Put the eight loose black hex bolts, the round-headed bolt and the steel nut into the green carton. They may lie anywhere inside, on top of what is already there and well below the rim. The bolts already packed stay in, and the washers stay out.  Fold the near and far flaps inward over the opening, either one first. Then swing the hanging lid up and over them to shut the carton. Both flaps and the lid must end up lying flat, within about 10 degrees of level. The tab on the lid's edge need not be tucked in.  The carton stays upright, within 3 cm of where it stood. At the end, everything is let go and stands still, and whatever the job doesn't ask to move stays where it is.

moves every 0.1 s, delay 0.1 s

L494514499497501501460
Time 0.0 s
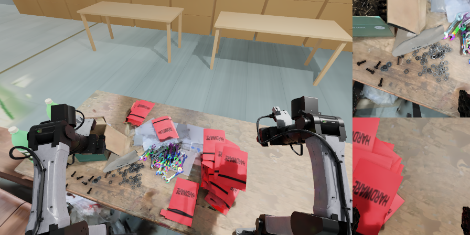C546 R593639354496587549600502506094 L418642346498589545600500504094

L487527497494502502460
L488525497495502502460
L486526497496503503478
L485527499496504504488
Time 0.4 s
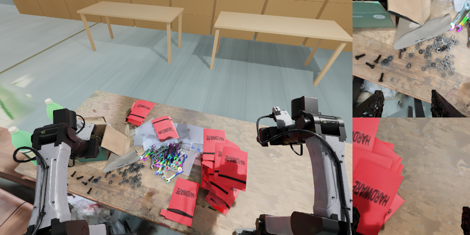C546 R593639354496587549600502506094 L415650345498592539600501504040

L482535496494504505500
L481537496494505505500
L480538496495505506500
L479538496495505506500
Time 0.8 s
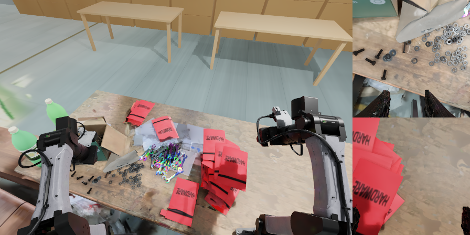C546 R593639354496587549600502506094 L411664343498595531600502500034

L483527498497505506500
L483527498497505505500
L482531497496505505500
L480540494493505504500
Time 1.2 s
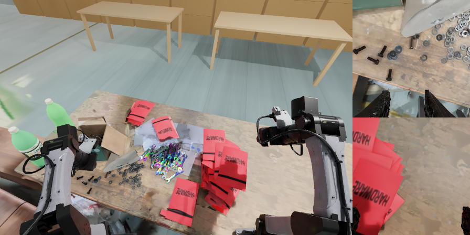C546 R593639354496587549600502506094 L407672343496596528600505497034

L484532495494505504500
L483532495494505504500
L483533494494506504500
L481541491492506504500
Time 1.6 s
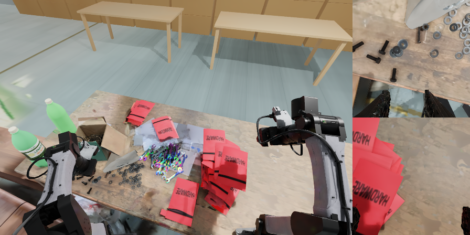C546 R593639354496587549600502506094 L403683341495597522600507493034

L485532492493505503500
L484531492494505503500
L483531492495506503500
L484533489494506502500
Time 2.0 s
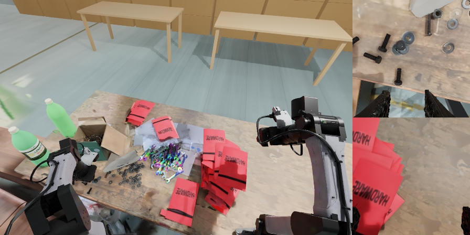C546 R593639354496587549600502506094 L399694339495598517599508488034

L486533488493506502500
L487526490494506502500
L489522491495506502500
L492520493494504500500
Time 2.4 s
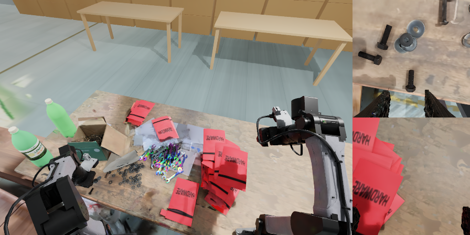C546 R593639354496587549600502506094 L395703337494599512598508483034

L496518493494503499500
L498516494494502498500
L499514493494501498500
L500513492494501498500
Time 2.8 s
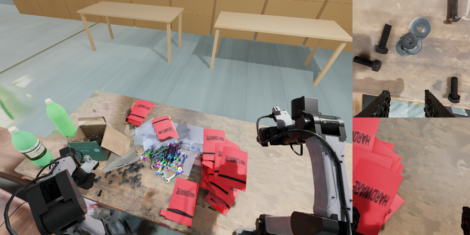C546 R593639354496587549600502506094 L393708337495599510598506481034

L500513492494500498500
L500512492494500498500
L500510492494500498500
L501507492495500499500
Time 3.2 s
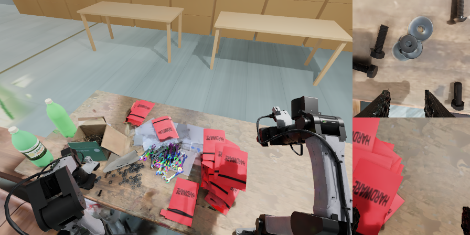C546 R593639354496587549600502506094 L393711337497600507598505480034

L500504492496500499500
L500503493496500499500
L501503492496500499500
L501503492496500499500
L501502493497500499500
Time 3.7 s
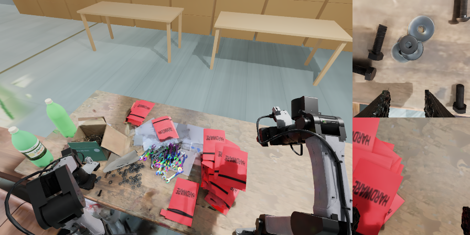C546 R593639354496587549600502506094 L393712337497600506598504480034

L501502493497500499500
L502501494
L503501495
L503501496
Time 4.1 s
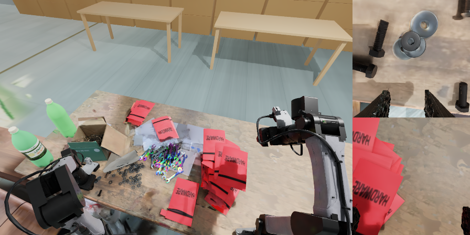C546 R593639354496587549600502506094 L393712336497600505598504480034

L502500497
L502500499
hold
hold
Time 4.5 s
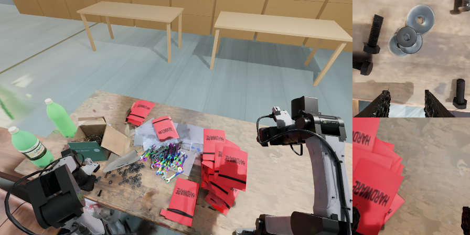C546 R593639354496587549600502506094 L393713335498600503598503480034

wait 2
L500495501502500502500
L500490501504500503500
L499477501508500506500
L499464502513500510500
L500466504513495509513
L502478503509491505513
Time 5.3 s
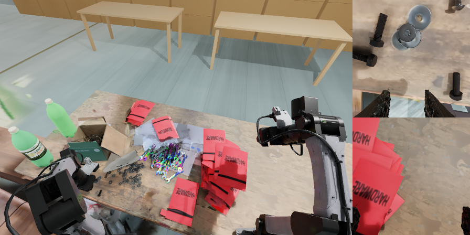C546 R593639354496587549600502506094 L393707335493599510598509481036

L505493501505483500507
L508499500504478497500
L509498500505474497500
L508496501505472497500
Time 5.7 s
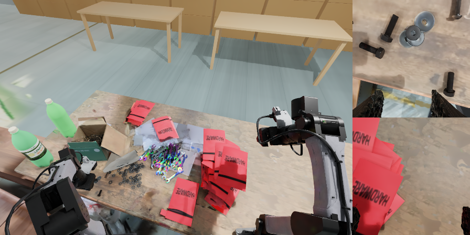C546 R593639354496587549600502506094 L394705334491599512599509494046

L508495501506470497500
L507494502507469498500
L507494501507469498500
L506494501507469498500
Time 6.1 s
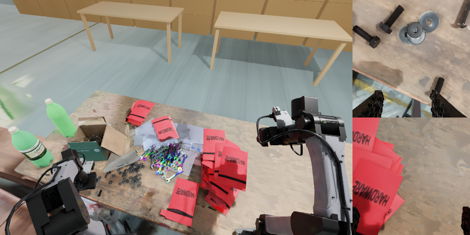C546 R593639354496587549600502506094 L397706333493599511598505520046

L505494501507469498500
L505494501507469498500
L506494501507469498500
L506494502507469498500
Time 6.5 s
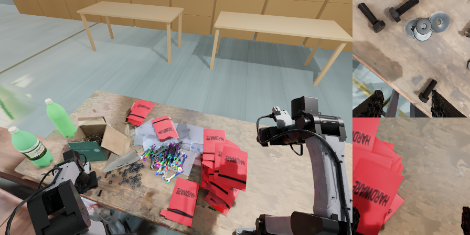C546 R593639354496587549600502506094 L398707332493599511589501546046

L506494502506470498500
L505495501506470497500
L506495501506469497500
L506495500506469497500
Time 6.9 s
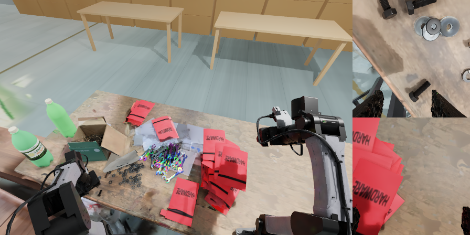C546 R593639354496587549600502506094 L400707331494599510573498568046

L507494501507469498500
L508494501507469498500
L508495502507469497500
L507495503507468497500
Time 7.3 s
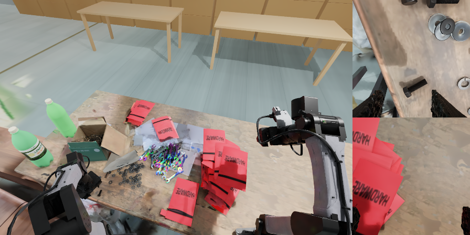C546 R593639354496587549600502506094 L402707330494599510552495585046

L508495503506469497500
L509495504506470497500
L509494504506473498500
L508495503506475498500
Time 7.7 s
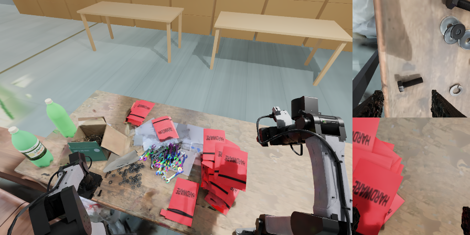C546 R593639354496587549600502506094 L404708330494599510527492596046

L506500503503482498500
L503503503501488498500
L502506503500493498500
L502509503499496498500
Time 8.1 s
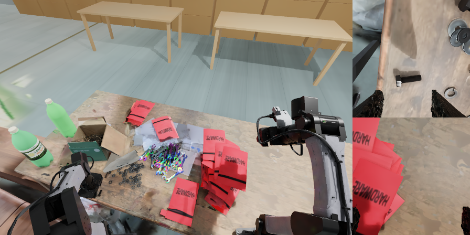C546 R593639354496587549600502506094 L405708330495599509512491599046

L501509504499497498500
L500508505499497499500
L500508506500498499500
L499505508
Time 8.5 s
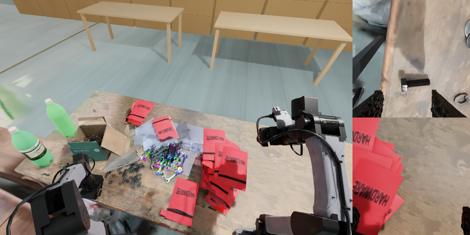C546 R593639354496587549600502506094 L406712328498600503510497599046

L498501509503498501500
L498499510504498501500
L498499510504498501500
L498499510504498501500
L498498510504498502500
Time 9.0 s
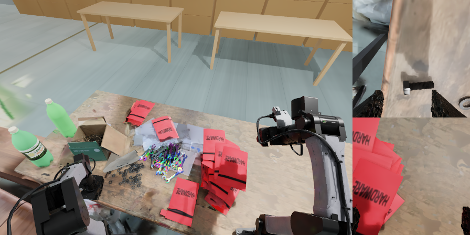C546 R593639354496587549600502506094 L406713328499600502510498599046

L498498509504498501500
L499498507503499501500
L499498505
L499498503
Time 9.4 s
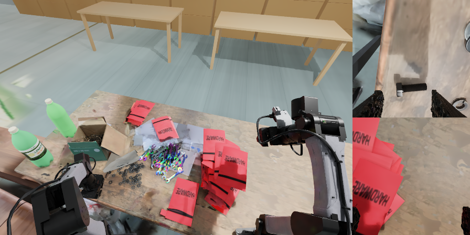C546 R593639354496587549600502506094 L406713330498600504509496600046

L500498502
L500498502
L500498501
L500498502
L500498501
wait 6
L502501501500499500500
L504503502499498499500
L503507502498498499500
L502510501496498498500
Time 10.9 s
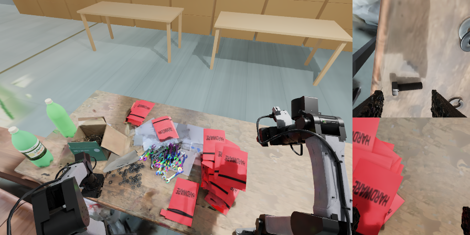C546 R593639354496587549600502506094 L407713331497600505509495600046

L501513499495499498500
L500514499495499497500
L500514499496499498500
L500514500496499498500
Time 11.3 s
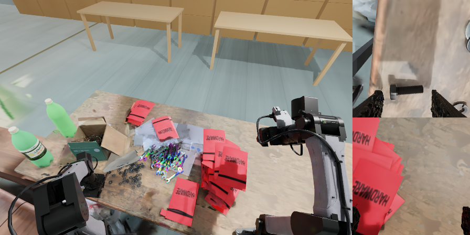C546 R593639354496587549600502506094 L407715331499600501508499600046

L500513500496499498500
L500510500497499498500
L500507500
L500507498
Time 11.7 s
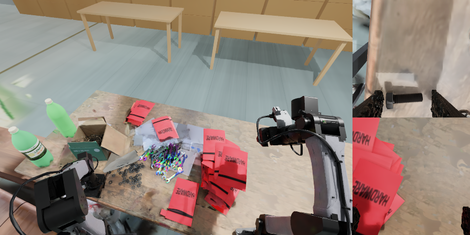C546 R593639354496587549600502506094 L407717331500600499508501600046

L500506498
L500507497
L501506497
L501506496
L501506496
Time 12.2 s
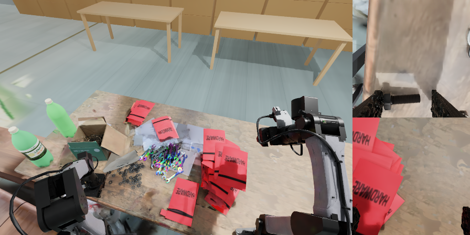C546 R593639354496587549600502505094 L406717332500600499508501600046

L501506496
L502506497
L502506497
L502506496
L501506496
L501506496498499499480
L501506496498499499480
L502506494497499499488
L503506494
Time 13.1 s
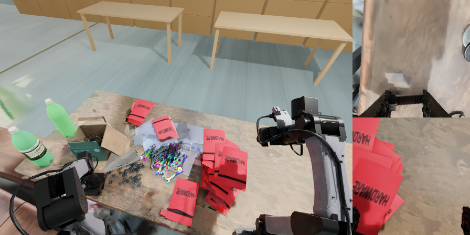C546 R593639354496587549600502505094 L406717332501600500508500600030

L503506494
L502506493
L502498494501500501470
L502490494505500503490
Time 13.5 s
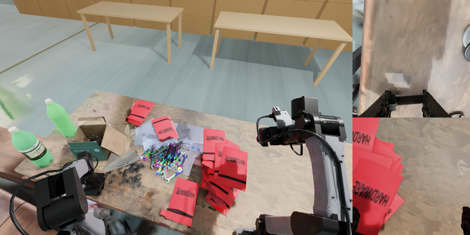C546 R593639354496587549600502505094 L406717332501600500508500600030

L502477495511500506490
L501465495517500509490
L497458503515500509490
L496461507510500506490
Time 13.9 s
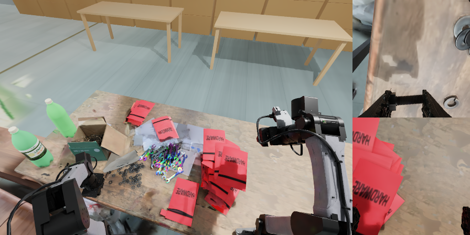C546 R593639354496587549600502505094 L406709333494599515508486599029

L495461510503500504490
L493453514502500504490
L491442520502501505490
L489439519500501505490
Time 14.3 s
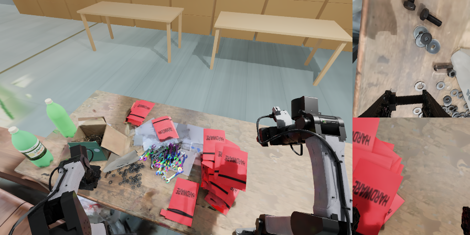C546 R593639354496587549600502505094 L404698339491597520509480598029

L488440519499500505490
L487442518497500505490
L485445521497499505490
L483447525498499506490
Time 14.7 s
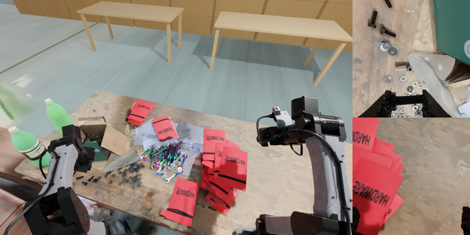C546 R593639354496587549600502505094 L400678351488596526511475596029

L482454529499499507490
L481460532499499507490
L481472532499499507490
L481481530498499506490
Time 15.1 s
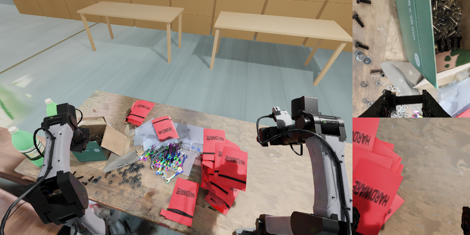C546 R593639354496587549600502505094 L394663366484594530512471595029

L483488526498499506490
L483494528499500506490
L483498530499500507490
L483501532500500507490
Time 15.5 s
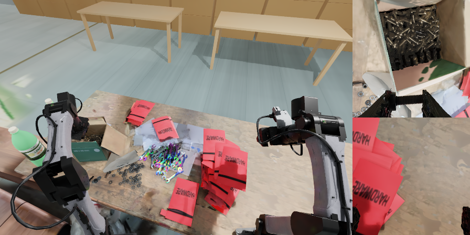C546 R593639354496587549600502505094 L390661378481593531513471595029

L482508532499500507490
L483513531499500507490
L482515532499500507490
L486508522500500507490
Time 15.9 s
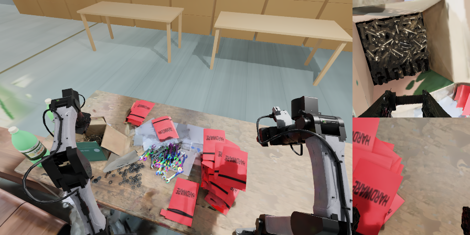C546 R593639354496587549600502505094 L386666390480593531514472595029

L486511521501500507490
L485514521500500507490
L482520528501501507490
L482530528499501507490
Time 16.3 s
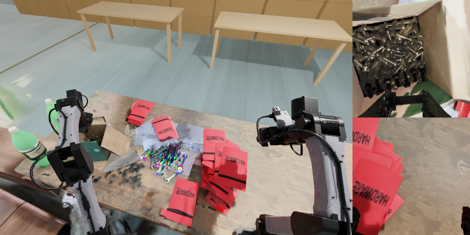C546 R593639354496587549600502505094 L383672396479593529514473595029

L483535522497500507490
L484529518498501507490
L485525512497501507490
L486521507497501506490
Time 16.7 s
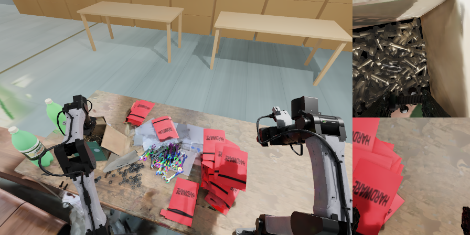C546 R593639354496587549600502505094 L380687401479595524513479597029

L487519503496501506490
L488517501496501506490
L488515497496502506490
L489513494496502505490
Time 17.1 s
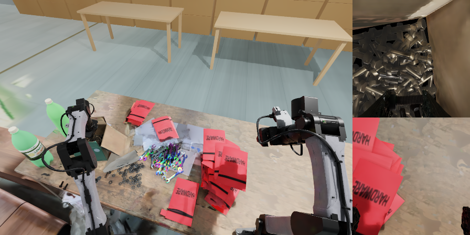C546 R593639354496587549600502505094 L379694402478595521513482597029

L490513492495502505490
L491509493495502505490
L490507494496502505490
L490508493495502505490
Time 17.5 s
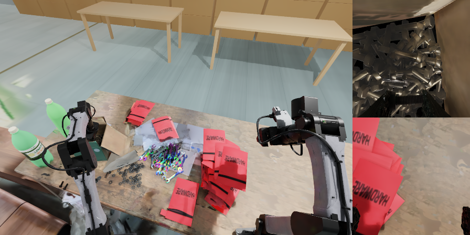C546 R593639354496587549600502505094 L380697401479596518514485598029

L490511492495502504490
L490512491494502504490
L490511491495502504490
L489508493496501504490
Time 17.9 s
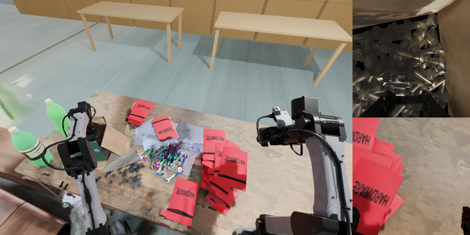C546 R593639354496587549600502505094 L380698401479596517515486598029

L489506493496501504490
L489503495497501505490
L489503495497501505490
L489503495497501505490
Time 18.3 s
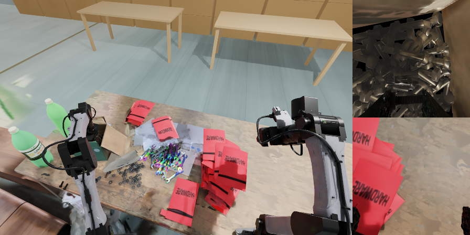C546 R593639354496587549600502505094 L379699400478596515515488598029

L491503495497501504490
L493503496498501503490
L497503497
L499502499
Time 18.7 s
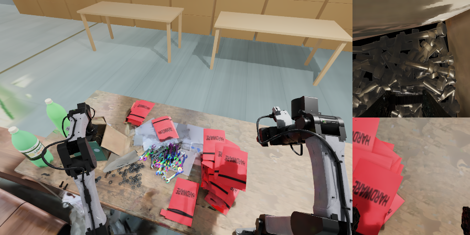C546 R593639354496587549600502505094 L377700399475596514516490598029

hold
L501497502
L501497502
L501497501
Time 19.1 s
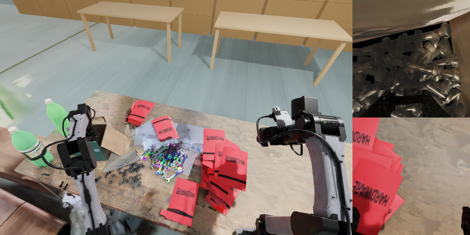C546 R593639354496587549600502505094 L377701399475596513517491598029

L501497501
L501497501
L501497501
L501498501
L501498501
L501498501501500499514
L501498501501500499512
L501498501501500499511
L501498501
L501498501
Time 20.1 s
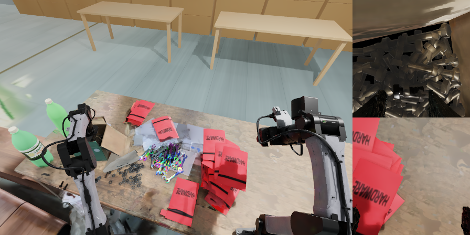C546 R593639354496587549600502505094 L377701399475596513517491598040

L501498501
L501498501
L501498501
L501498501
L501498501
L500498501
L500498500
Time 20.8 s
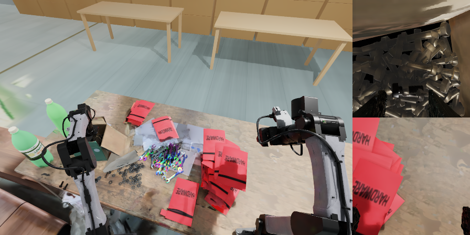C546 R593639354496587549600502505094 L377701399475596513517491598040

L500498500
L500498500
L499498500
L499498500
L499498500
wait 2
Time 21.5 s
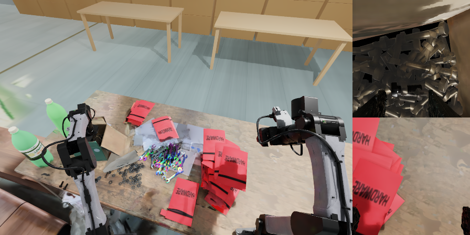C546 R593639354496587549600502505094 L377701399476596514517490598040

hold
L498482503502503502493
L496465507505506503493
L492447504507511505500
L490439497506515505500
L486435485504519506500
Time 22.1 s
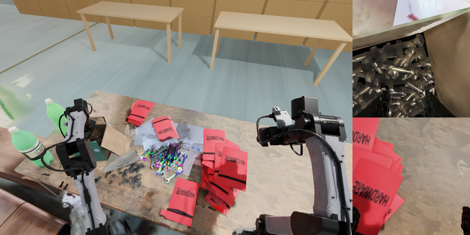C546 R593639354496587549600502505094 L374692402473594522522484596034

L483428479505521507500
L479431471504523508500
L477436467503524509500
L477452466501524508500
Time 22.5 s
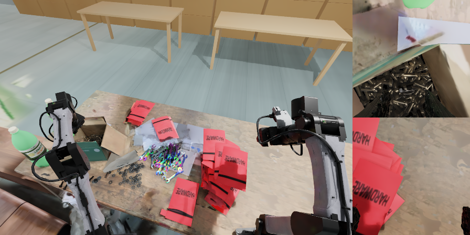C546 R593639354496587549600502505094 L366673397472591531538480590034

L478465467499524507500
L483476472498521506500
L485484472497522506500
L485487471497523506500
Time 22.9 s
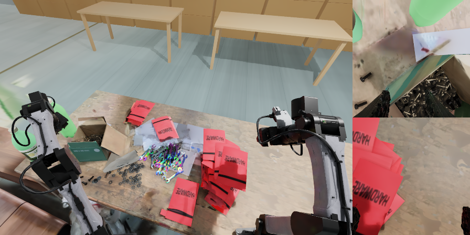C546 R593639354496587549600502505094 L355663386472589536553484583034

L489489474498521505500
L487496472498522506500
L488505472498523506500
L492505480499521505500
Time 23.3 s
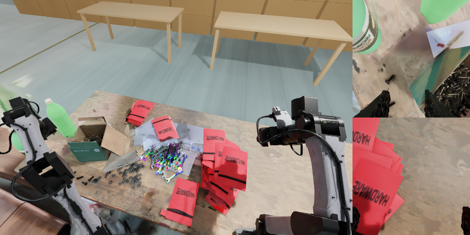C546 R593639354496587549600502505094 L349663375475590536567489574034

L491510486501522506500
L493516489502523507500
L497516492503521506500
L497519496504520506500
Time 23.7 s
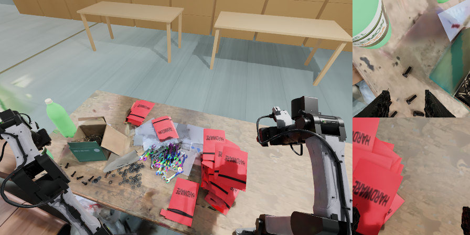C546 R593639354496587549600502505094 L346671366482592535578492562034

L498522502506520507500
L502527502506520506500
L502531505507519506500
L500531508508517507500
